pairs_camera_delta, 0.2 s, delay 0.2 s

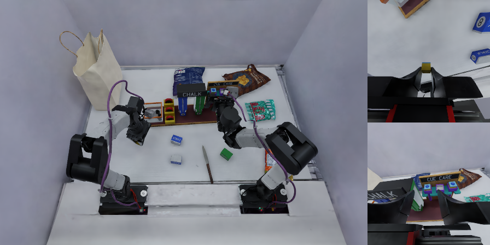R 151 -130 932, -5 -90 44, 99 1 15, 66. L -210 90 969, 10 38 92, 92 32 -23, 24. Camera 954, 0 -49 -87

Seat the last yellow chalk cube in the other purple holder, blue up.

R: position x=+0 y=+50 z=-5 rotation rx=-11.4 ry=-13.9 rz=+0.0 grip=+1 | L: position x=+55 y=-51 z=-7 rotation rx=+17.8 ry=+13.3 rz=-13.0 grip=-14
